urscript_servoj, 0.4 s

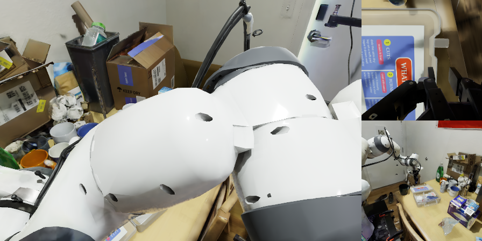R joints 54 55 -31 -82 23 123 35, 604 336 58, -5 -14 -99, 27 95 -15, 27. Camera 214 420 673, 39 -70 -60, -88 -48 0
servoj([0.9463, 0.9597, -0.5373, -1.4275, 0.4023, 2.1394, 0.6076])
rq_move(178)

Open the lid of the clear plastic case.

servoj([0.9470, 0.9714, -0.5371, -1.4251, 0.4012, 2.1501, 0.6117])
